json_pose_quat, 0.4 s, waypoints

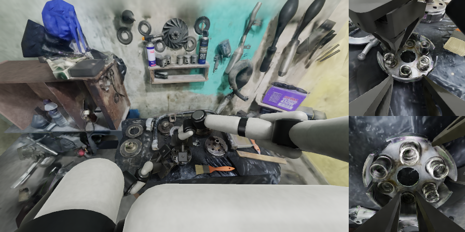R 435 30 15, 1 0 -100, -1 100 0, 23. L 373 76 17, 50 -70 -51, -81 -58 0, 46. Base. Camera 64 63 634, 71 1 -70, 1 -100 0
{"right": {"position": [0.435, 0.030, 0.015], "rotation": [0.005, -0.004, 1.000, 0.001], "gripper": 0.023}, "left": {"position": [0.373, 0.076, 0.017], "rotation": [0.227, 0.773, -0.395, 0.441], "gripper": 0.046}, "base": [0.000, 0.000, 0.000]}

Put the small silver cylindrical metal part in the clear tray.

{"right": {"position": [0.427, 0.033, 0.054], "rotation": [-0.002, 0.012, 1.000, 0.007], "gripper": 0.017}, "left": {"position": [0.373, 0.076, 0.016], "rotation": [0.228, 0.773, -0.396, 0.441], "gripper": 0.040}}
